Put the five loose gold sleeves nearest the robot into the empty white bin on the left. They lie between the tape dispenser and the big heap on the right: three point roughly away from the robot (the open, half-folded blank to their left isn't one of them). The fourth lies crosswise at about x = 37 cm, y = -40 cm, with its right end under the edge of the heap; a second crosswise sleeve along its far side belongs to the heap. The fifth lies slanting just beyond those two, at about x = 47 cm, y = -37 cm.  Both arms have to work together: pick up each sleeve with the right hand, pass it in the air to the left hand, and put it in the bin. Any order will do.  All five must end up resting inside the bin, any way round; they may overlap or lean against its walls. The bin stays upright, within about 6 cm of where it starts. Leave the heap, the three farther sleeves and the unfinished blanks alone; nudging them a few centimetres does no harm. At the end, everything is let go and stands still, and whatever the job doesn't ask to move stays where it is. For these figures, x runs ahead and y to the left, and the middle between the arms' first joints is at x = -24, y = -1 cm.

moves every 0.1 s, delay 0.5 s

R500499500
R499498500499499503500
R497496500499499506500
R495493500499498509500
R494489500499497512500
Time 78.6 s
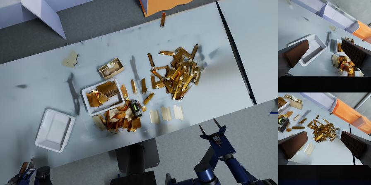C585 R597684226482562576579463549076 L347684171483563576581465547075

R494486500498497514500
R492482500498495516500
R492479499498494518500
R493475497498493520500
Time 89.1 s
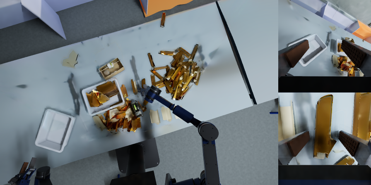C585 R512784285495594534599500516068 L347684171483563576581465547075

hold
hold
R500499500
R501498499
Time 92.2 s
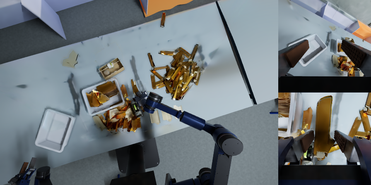C585 R498748265482594529585500553050 L347684171483563576581465547075

R476461468501482500490
R475461468501481500490
R476461468500481500490
R476462468500482501490
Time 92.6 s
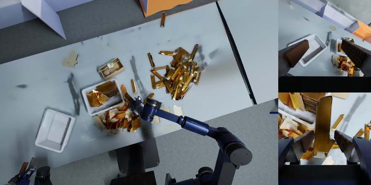C585 R487731251474594522565500576050 L347684171483563576581465547075

R475462468500482501490
R478465471500484500490
R481468474500486500490
R486475481500489500490
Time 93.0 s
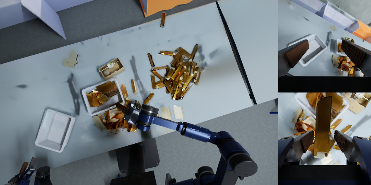C585 R477714237469594514540500591050 L347684171483563576581465547075

R490482487500493500490
R495491494500497500490
R498498498
hold
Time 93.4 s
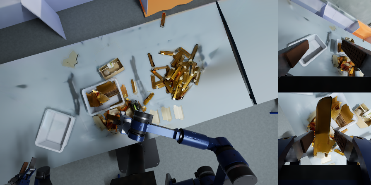C585 R467698224466594505515500599050 L347684171483563576581465547075

hold
hold
L499499500
L498497500
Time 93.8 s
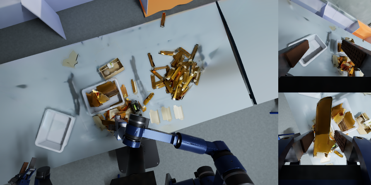C585 R464691220465594502506500600049 L347684171483563576581465547075

L497494501499499499500
L496490502499499498500
L495487502498499498500
L496484504498498497500
L497482506497498497500
L500480508496499496500
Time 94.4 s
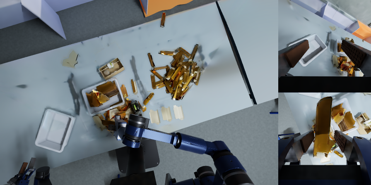C585 R464692220465594502506500600049 L346683172484563576581464547075

L505478510496499495500
L510477513495498494500
L515477517493498494500
L522480520492498493500
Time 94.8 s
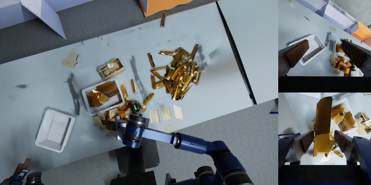C585 R464692220465594502506500600049 L345676173485565574578461550075

L529483524492497491500
L536486527490497490500
L543490529489497490500
L549496531488496490500
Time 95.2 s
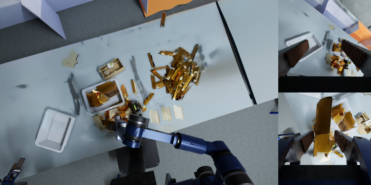C585 R464692220465594502506500600049 L348667179490571569572457555075

L554502532487495489500
L560509533486494488500
L563515532486494488500
L565522529485493489500
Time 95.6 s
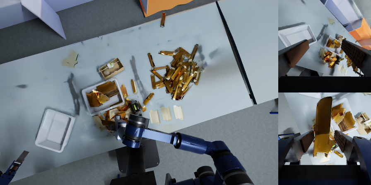C585 R464692220465594502506500600049 L362659190499581559562454564075

L567527526484492489500
L567530522484492490500
L565533518484492490500
L563535514484492491500
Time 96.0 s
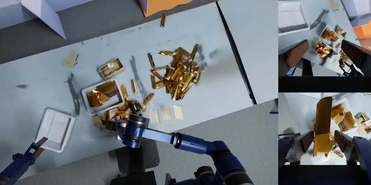C585 R464692220465594502506500600049 L387661204511590543547458578075

L558534510485492492500
L553533507486492493500
L546531504487493495500
L540526501489494495500
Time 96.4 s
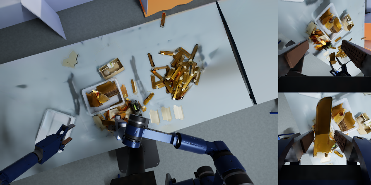C585 R464692220465594502506500600049 L416672214523595523528471591075

L532521500492495496500
L522515500494497498500
L513508500496499499500
L505503500
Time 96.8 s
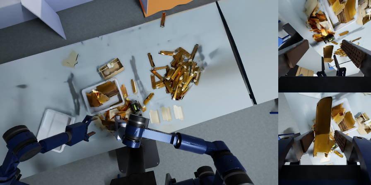C585 R464692220465594502506500600049 L437684219532595508514487598075

hold
hold
hold
hold
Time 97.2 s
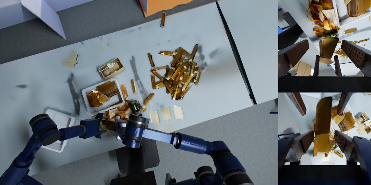C585 R464692220465594502506500600049 L451693219537593498506499600075

L500500500500499500460
L500500500500500500460
L500500500501500500460
L500500500500500500460
L500500499500500500461
L501500500500499500461
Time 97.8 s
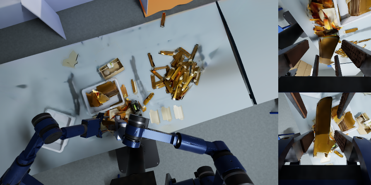C585 R464692220465594502506500600049 L453694219537593497506501600070

L499500500500500500461
hold
hold
hold
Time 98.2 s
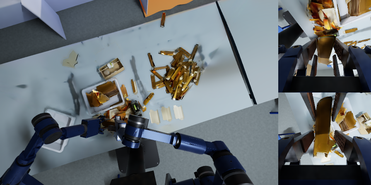C585 R464692218466594502505500600049 L452694219537593498506500600040

hold
R500500500500500500523
R500500501500500500523
R500500500500500500521
R500500500500500500506
R500500500
hold
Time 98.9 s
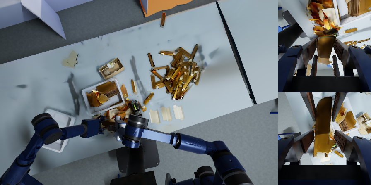C585 R464692218466594502505500600050 L452694219537593498506500600040

L498502501500499499490
L491507505499497497490
L481514510497494496490
L471521514496491494490
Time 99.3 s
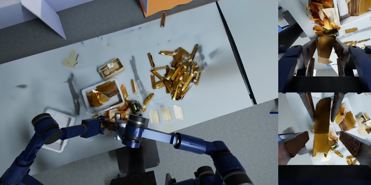C585 R464692219465594502505500600071 L453694219537593498506500600040

L461528516496489492490
L451535516496486491490
L441541514496482491490
L432546510495480492490
L423550504495478494490
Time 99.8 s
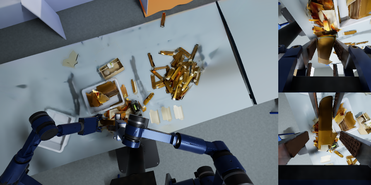C585 R464692219465594502505500600071 L447699222542591498499503600040

L416552496496476495490
L410553487496475497490
L407551478496475500490
L406547468496475503490
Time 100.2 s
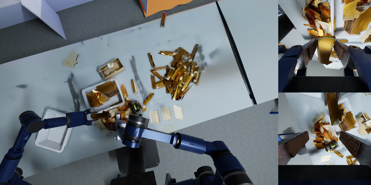C585 R464692219465594502505500600071 L425714229554584504477510597040

L407541460496475505490
L411534454497477507490
L416528450497479509490
L424520449496481509490
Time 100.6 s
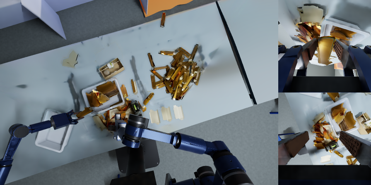C585 R464692219465594502505500600071 L394734227556581518449517584040

L434513451496484509490
L444507456497487509490
L456503462498490508490
L468501472498493506490
